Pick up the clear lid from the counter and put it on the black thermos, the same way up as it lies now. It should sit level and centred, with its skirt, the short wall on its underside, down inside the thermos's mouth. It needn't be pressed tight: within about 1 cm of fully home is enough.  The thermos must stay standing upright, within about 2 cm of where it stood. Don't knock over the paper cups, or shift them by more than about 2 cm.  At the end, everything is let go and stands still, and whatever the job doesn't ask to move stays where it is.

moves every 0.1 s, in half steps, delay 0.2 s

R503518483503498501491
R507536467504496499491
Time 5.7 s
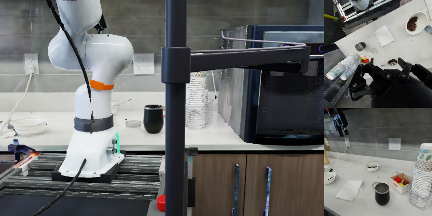C511 R427498584518598505408515537084e437427462

R511560455506494501484
R513572446507494503491
R516578444508492505493
R512556456508494505500
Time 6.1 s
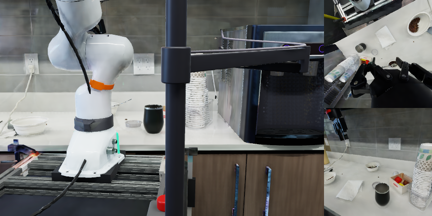C511 R428503581519598505408516536069e437428459

R516558470504492507492
R517566482501492509492
R520580490497492509493
R522588505492492510491
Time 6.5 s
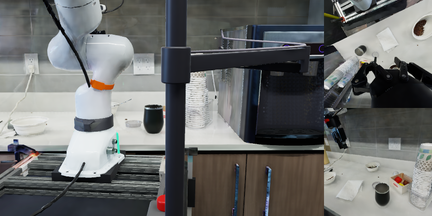C511 R431514575519598506407516534061e438430453

R523590521488492510491
R525590534486494512491
R519564533488496510500
R523560542487496509491
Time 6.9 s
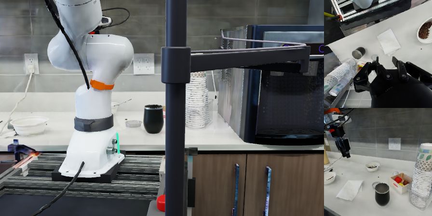C511 R435526574516599503406514531050e439428457

R527558552484494508491
R531560566482494509493
R527544559486496507500
R531548566486496507500
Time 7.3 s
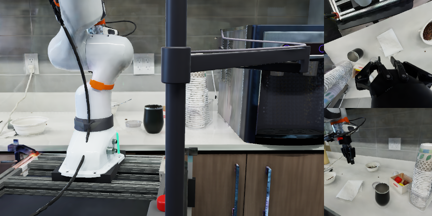C511 R438536578512599496405512528039e440424470

R534552571484494508500
R539558575482492509500
R532546563487494506500
R537550567486494507500
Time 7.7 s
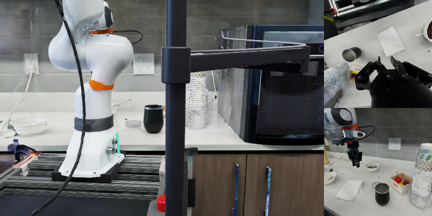C511 R441544584507599489404510526039e441422485

R539554570486494507500
R545558576485492510500
R538546561488494508500
R540550562488494508500
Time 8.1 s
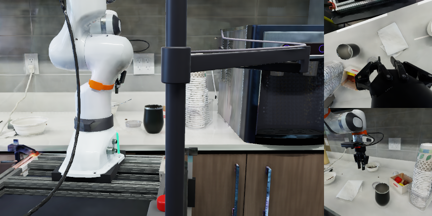C511 R445552591503598482403508524039e444423501

R542552564487494509500
R544554567487492509500
R537544557487494506500
R534540552487494506500
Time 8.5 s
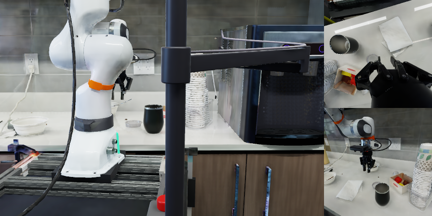C511 R450559597500597477403505522039e447425514

R528532544487494506500
R528526539489494505500
R527520535491496504500
R524516530491496504500
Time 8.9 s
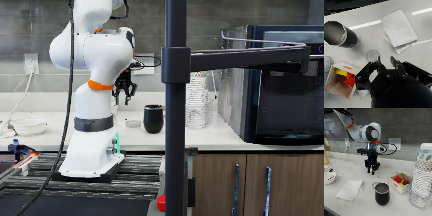C511 R454567604496596472402502520039e451431526

R521512525492496503500
R519510521492496503500
R519508518492496503500
R519506518492496503500
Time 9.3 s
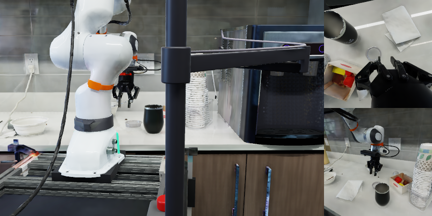C511 R456570608495595470402501520039e453434532

R519506518494496502500
R517502515494496502500
R515500512496496501500
R513496508
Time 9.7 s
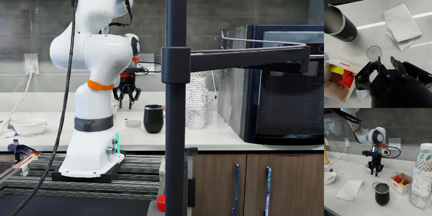C511 R457572609494595468402500519039e454436535

R512494507
R512492504
R512492504
R510494505
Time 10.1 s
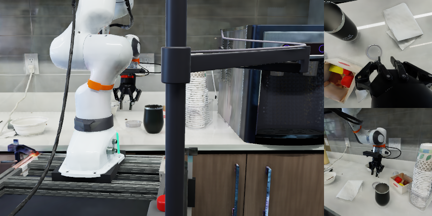C511 R457573610494595468402500519039e454437536

R508496505
R504500502
hold
hold
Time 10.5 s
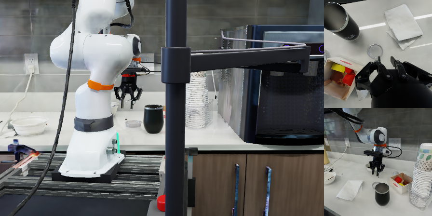C511 R459572611494594467402500518039e454437536

hold
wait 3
R499520484500500500493
R499538472500500500493
R499548465500500500495
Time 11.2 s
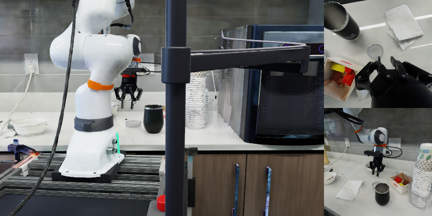C511 R459572611494594466402500517038e455438537

R499552465
R499550472
R499542477
R499534479507502500500
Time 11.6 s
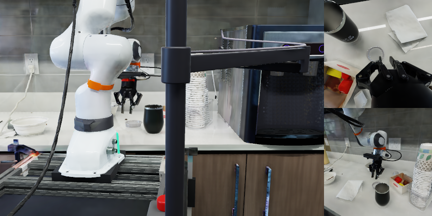C511 R458578607494593464401500517032e455439538

R500524486507502500500
R500522488506502498500
R499520491506502498500
R499524491506502498500
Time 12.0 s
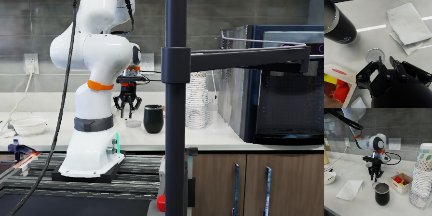C511 R458582604494593464402500517032e455440539

R499524491
R500522493
R501518494
R501516497
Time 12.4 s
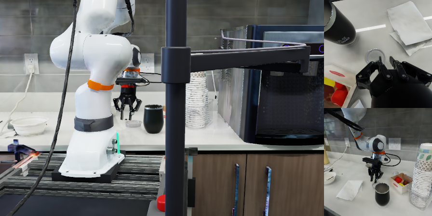C511 R458584603494593464402500517032e455440540

R501512497506502498483
R501510497506502498483
R501510497506502498485
R501510497506502498495
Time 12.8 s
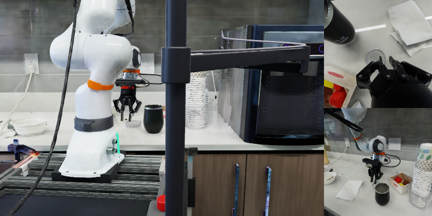C511 R458585603494593464402500517025e456441540

R501508494
R501502494
R499498496
R501498497
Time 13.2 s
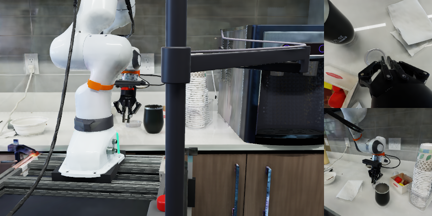C511 R458587603494594466402500517015e456441540

R501498497
R501498497
R501498497
R501498497500500500485
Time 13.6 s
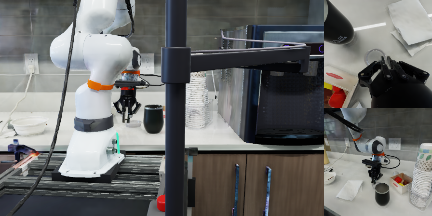C511 R458587603494594467402500518015e456440540

R499498498500500500485
R500498500500500500488
R498498501500500500492
R498498501500500500492
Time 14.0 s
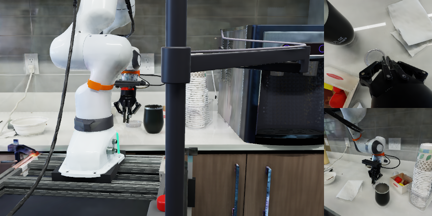C511 R458587602494594467402500518009e455440539

R498498501500500500492
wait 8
R502482499
R503464498
R511422488496500501492
R515384476489500502492
R523360461485500503492
R527348454482500505492
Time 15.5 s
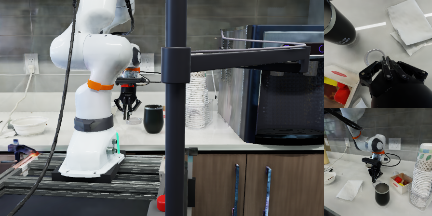C511 R459581603495594467402501518008e455438536

R540358440480500506492
R549370432478500510492
R557410427478500510492
R563442428479500511492
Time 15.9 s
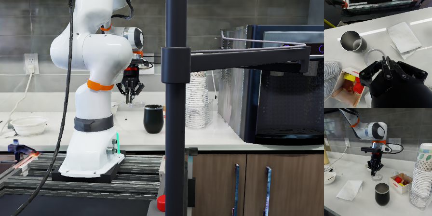C511 R464560595495591459402503520008e454431525

R559468433480500510492
R542486451485500510492
R534494457487498509492
R529494460488498508492
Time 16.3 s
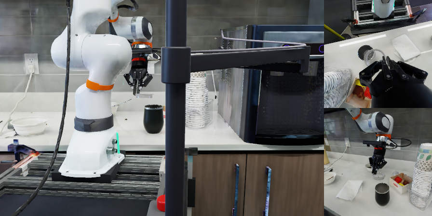C511 R472551586492587452402503522008e454428519

R527494461488496508492
R525494465490498507492
R522494471493498507492
R518494476493496507492
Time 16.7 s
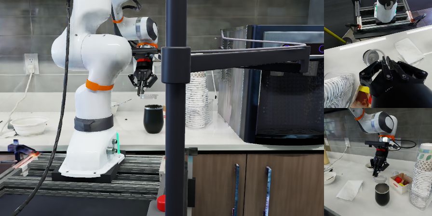C511 R477551580490584447403503523008e456428519

R516492477493496507492
R515492479494496506492
R515494479494498506492
R515494479495498508492
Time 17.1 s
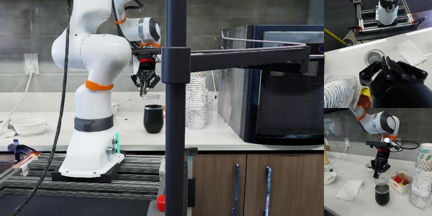C511 R480551576489583445403503523008e456428518

R511492483495496508492
R507492488495496508492
R505492492497496507492
R503492493497496507492
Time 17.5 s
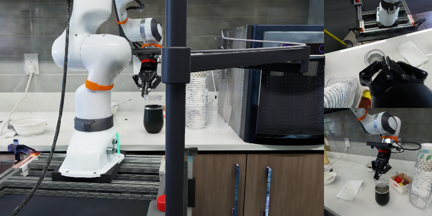C511 R482551575488582444403502524008e457428518

R503492493497496507492
R503492493497496507492
R502492496
R503494501
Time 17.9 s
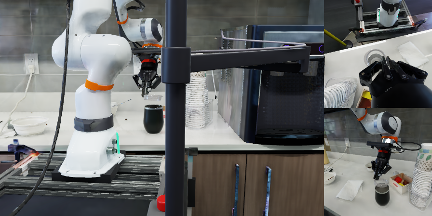C511 R482551574488581443403501523008e457428518

R501496504
R499496506
R499498506
R499500506
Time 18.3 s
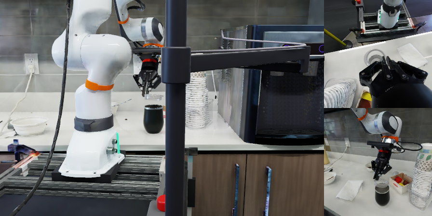C511 R482550573487581443402500522008e457428518

R499500506
R498502504
R498502504
R497504502
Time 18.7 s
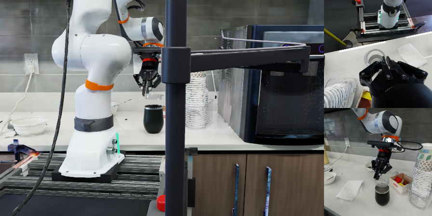C511 R482549573487581443402500522008e457428518

R497504502
R497504502
R497504502
R497504502
R497502502
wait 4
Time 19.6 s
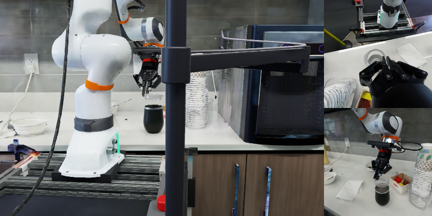C511 R482550574487581443402500522008e457428519

hold
R500510507
R500520514
R500528514
R500532512
R499532510
R501532509
R501528509
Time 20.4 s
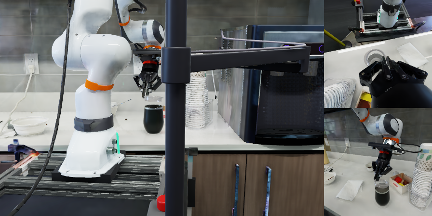C511 R482552574486580441402499522008e458429521

R501526509505500497492
R502526511505500497492
R503526512505500497492
R504526517505500497492
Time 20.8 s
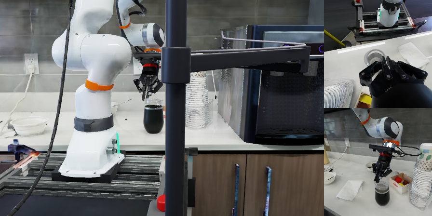C511 R482555574486579441402499522008e459430523

R503526519505500497492
R504526517508500495492
R502526513511500495492
R502522506517500494492
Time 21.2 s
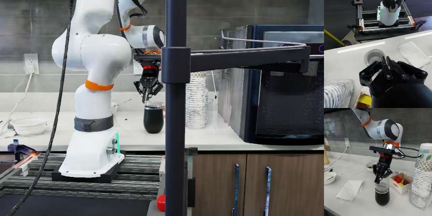C511 R482558575486580441402499522008e459431524

R499518498522500493492
R497514492525502491492
R495510484528502491492
R494508480531502492492
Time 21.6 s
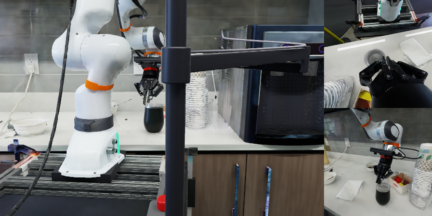C511 R483560578487583445402499522008e459431524

R495508477532502491492
R496506479532502491492
R495506477532502491492
R496508479524500494492
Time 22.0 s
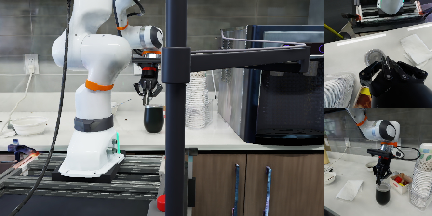C511 R483561578490589455402500522008e457428518

R497512481518500495492
R497510485512500497492
R500510488509500499492
R500510488509500499492
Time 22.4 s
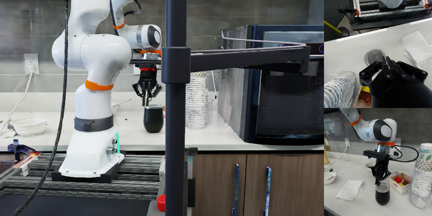C511 R482562577492593463402500522008e455426513

R500510488509500499492
R500510488509500499492
R500510488507500500492
R499510491506500498492
R499508491
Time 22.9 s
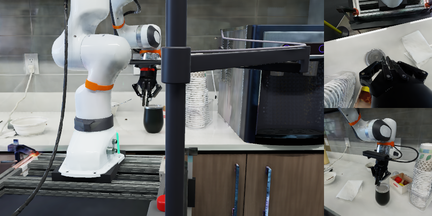C511 R482562576492593464403500522008e455425512

R500508493
R501502497503500501514
R501496502503500501514
R501492502502500499513
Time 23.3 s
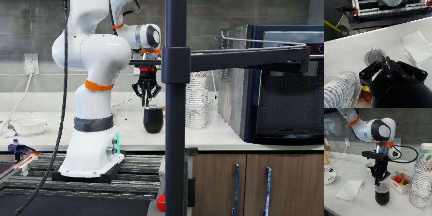C511 R482562576492594466403500523008e454425510

R501488502502498499505
R503472512498498501540
R507456522494498502540
R511442543489498502540
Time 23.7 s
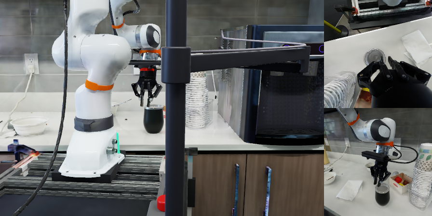C511 R482562576492594466403500523023e454425510

R514432562486498504540
R511446557488498503540
R506468542489498502533
R499488524491498501524
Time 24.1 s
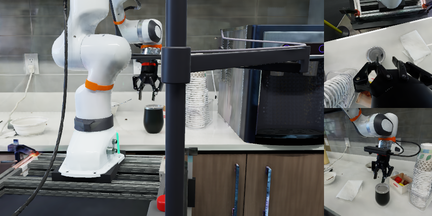C511 R484555580492593465403500523056e454425510

R494496513491498501515
R494494509491498501506
R495492510494498502500
R497490509
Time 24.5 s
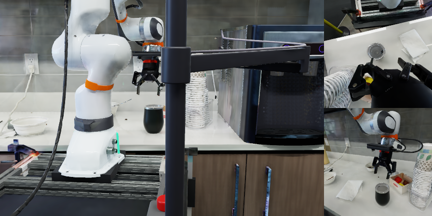C511 R485554583491593464403500523085e455426513

R498494508
R499496503
hold
hold
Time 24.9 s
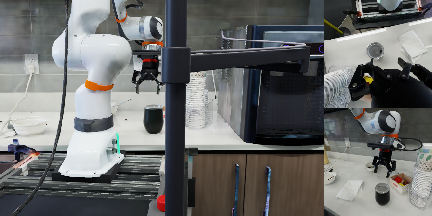C511 R484553584491592462402500522084e456426514

hold
hold
hold
hold
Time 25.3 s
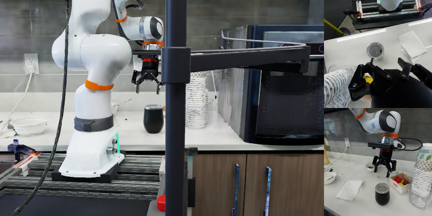C511 R484552585491592461402500522084e456426515

hold
hold
hold
hold
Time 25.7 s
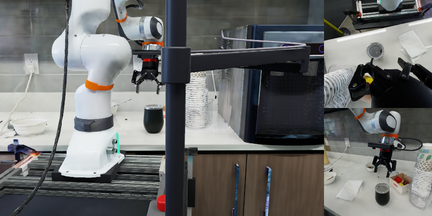C511 R484552585491592461402500522084e456426515

hold
hold
hold
hold
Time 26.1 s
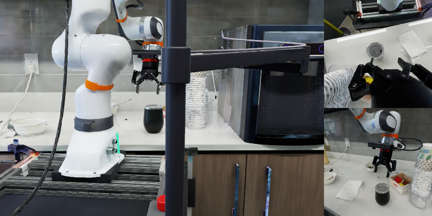C511 R484552585491592461402500522084e456426515

done
